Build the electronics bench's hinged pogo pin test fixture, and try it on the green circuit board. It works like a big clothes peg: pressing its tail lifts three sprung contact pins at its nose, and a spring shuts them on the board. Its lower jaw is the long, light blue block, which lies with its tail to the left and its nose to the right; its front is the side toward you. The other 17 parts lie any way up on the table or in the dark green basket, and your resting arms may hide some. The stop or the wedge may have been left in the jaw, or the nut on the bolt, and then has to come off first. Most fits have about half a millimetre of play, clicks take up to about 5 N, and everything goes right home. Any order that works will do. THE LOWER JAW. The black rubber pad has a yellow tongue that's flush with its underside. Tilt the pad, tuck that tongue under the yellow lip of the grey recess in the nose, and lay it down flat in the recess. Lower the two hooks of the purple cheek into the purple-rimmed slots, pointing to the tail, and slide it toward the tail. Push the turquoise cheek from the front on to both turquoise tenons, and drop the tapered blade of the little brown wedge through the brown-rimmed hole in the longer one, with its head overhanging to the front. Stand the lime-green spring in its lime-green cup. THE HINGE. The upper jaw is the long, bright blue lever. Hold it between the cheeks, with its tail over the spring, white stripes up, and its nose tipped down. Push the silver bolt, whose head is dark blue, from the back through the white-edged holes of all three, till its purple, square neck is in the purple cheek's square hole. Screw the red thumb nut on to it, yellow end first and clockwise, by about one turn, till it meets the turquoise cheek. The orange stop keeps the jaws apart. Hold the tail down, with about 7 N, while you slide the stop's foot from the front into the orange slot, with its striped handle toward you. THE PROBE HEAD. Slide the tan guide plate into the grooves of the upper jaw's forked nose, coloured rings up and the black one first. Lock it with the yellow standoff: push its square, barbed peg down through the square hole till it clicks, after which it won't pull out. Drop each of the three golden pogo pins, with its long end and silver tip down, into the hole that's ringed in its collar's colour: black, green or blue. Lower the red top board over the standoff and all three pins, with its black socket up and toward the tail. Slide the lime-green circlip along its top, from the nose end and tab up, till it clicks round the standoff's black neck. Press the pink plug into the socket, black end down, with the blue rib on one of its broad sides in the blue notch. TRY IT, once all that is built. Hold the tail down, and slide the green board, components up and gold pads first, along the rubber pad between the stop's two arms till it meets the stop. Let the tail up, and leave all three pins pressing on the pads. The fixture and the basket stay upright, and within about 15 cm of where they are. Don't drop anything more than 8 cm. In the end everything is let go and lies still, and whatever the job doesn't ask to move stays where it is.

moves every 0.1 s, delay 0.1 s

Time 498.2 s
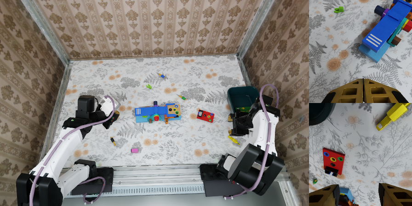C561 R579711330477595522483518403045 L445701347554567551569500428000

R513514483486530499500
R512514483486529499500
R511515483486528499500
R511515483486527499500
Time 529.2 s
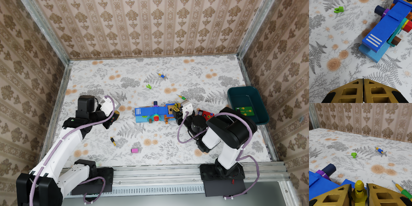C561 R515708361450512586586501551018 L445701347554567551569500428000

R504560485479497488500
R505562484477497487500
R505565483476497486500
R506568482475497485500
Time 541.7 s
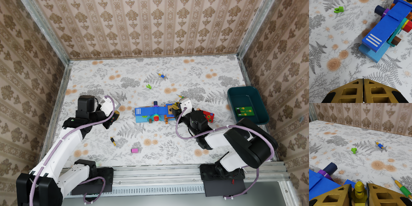C561 R515706361451523584587501550018 L445701347554567551569500428000

R500497501
R500497501
R500497501
R500497501
R500497501
R500497501
R500497501
R500497501
R500497501
R500497501
R499497500
R500498500
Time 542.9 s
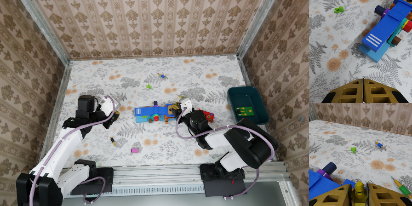C561 R515706362451523584587501550018 L445701347554567551569500428000

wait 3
R499498500501500501490
R499496501502500502490
R499499500
R499504499500500501490
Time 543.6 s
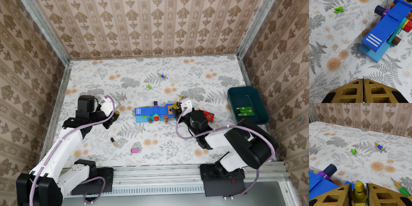C561 R515704362451521585587501550018 L445701347554567551569500428000

R499507499
R500511498
R500512498497499499490
R499512498
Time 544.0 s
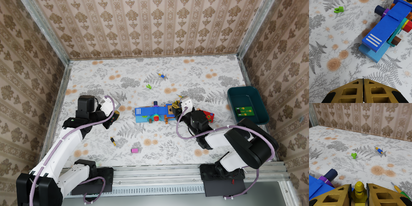C561 R515703362451518585587501550018 L445701347554567551569500428000

R499512498498500499490
R500513498
R500512498
R500508497
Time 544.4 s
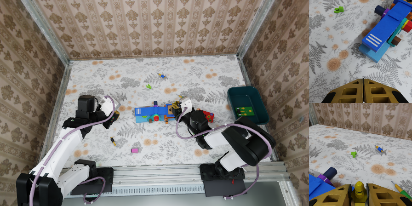C561 R514705362451520585587501550018 L445701347554567551569500428000

R500507497
R501508497
R501508496
R502508496
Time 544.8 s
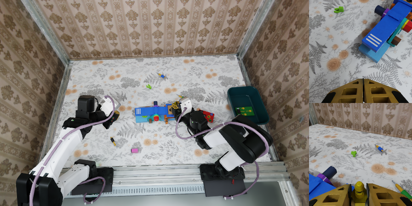C561 R514706362451519585587501550018 L445701347554567551569500428000

R501508496498500499490
R502508497
R501507497
R501507497
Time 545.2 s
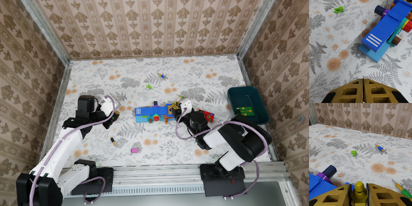C561 R514706362451519585587501550018 L445701347554567551569500428000

R501507497
R501507497
R502507497
R501506498
R502506498
R501506499
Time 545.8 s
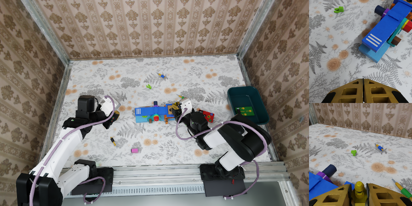C561 R515707362451519585587501550018 L445701347554567551569500428000

R501506499
R501506499
R501506499
R501505499
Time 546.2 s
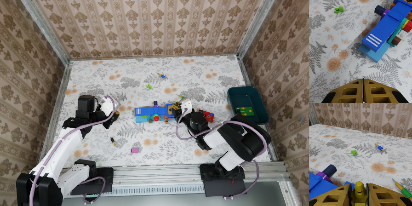C561 R515707362451519585587502550018 L445701347554567551569500428000

R501505499
R501505499
R501505499
R501505499
R501505499
R501505499
R501505499
R501505499
R501505499
R501505499
R501505499
R501505499
R501503499
R501501499
R500500498500500499490
R500499497
R500500497
R500500497
R500500497
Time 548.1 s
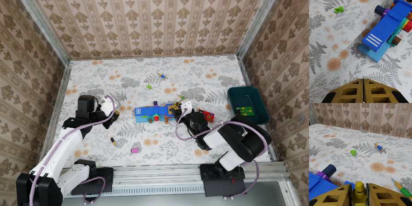C561 R515707362452519585587501549018 L445701347554567551569500428000

R500500497
R501500497
R500500497
R499495499
R499495499
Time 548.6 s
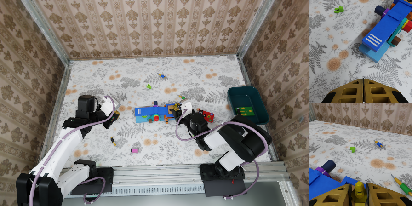C561 R515708361452522585587501549018 L445701347554567551569500428000

R499495499
R499495499
R499495499
R499495499
R499495499
R499495499
R499495499
R499495499
R498496500
R498496501501499502490
R498497501
R498498502
R498498501
R497498501
R496498501
R496498501
R495498501
R494498501
R494498501
R495498501
R495498502
R494498501
